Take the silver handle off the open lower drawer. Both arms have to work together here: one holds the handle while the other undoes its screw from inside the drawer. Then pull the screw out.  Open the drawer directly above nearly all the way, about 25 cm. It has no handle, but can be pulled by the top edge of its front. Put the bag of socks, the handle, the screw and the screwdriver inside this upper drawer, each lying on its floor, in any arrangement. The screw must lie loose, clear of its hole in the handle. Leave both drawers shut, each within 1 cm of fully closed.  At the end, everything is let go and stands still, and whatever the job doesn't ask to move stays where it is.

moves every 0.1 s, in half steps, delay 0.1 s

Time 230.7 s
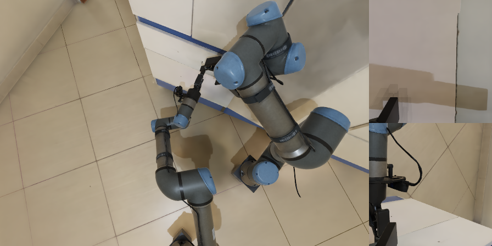C575 R517668343434572522432431523088 L523739388542500591500400500088

L494496485
L494496485
L494498487
L494496489
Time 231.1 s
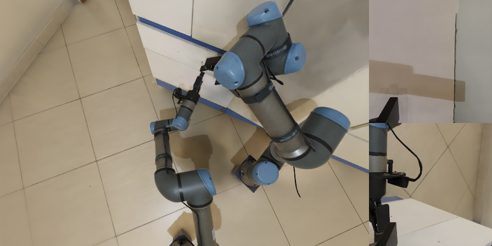C575 R517668343434572522432431523088 L522739385542500591500400500088

L494496491
L494496491
L495498493
L497498492
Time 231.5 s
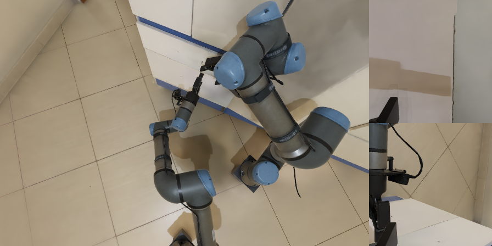C575 R517668343434572522432431523088 L521739384542500591500400500088

L497496492
L497496492
L497496494
L497496494
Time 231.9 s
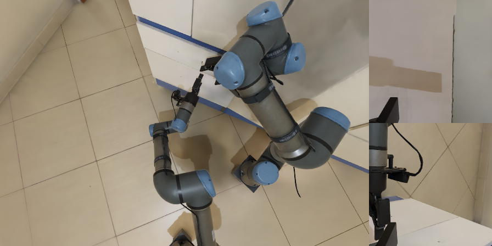C575 R517668343434572522432431523088 L521739383542500591500400500088

L497496494
L497496494
L497498494
L497498494
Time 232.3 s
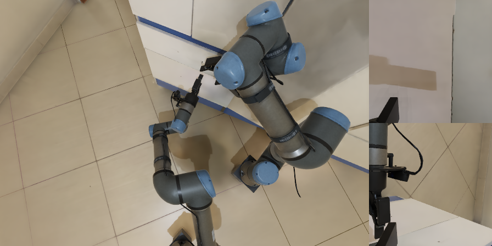C575 R517668343434572522432431523088 L520739382542500591500400500088

L497498494
L497496494
L497496494
L497496494
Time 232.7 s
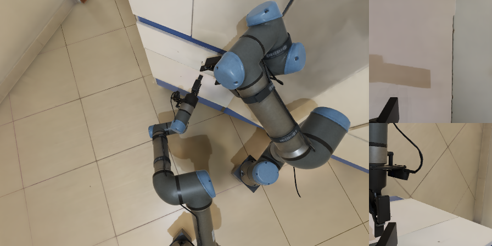C575 R517668343434572522432431523088 L520739381542500591500400500088

L497496496
hold
hold
hold
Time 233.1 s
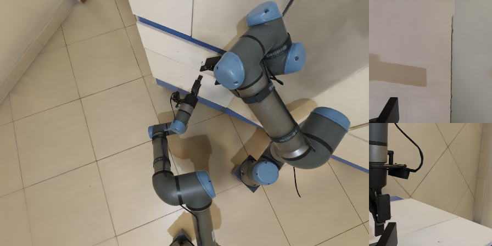C575 R517668343434572522432431523088 L520739380542500591500400500088

hold
hold
hold
hold
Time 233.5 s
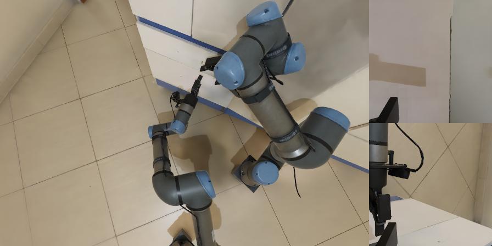C575 R517668343434572522432431523088 L520739380542500591500400500088

hold
hold
hold
hold
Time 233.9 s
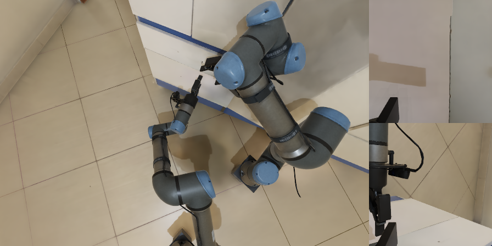C575 R517668343434572522432431523088 L520739380542500591500400500088

hold
hold
hold
hold
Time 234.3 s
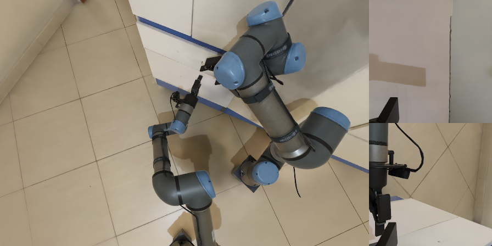C575 R517668343434572522432431523088 L520739380542500591500400500088

done
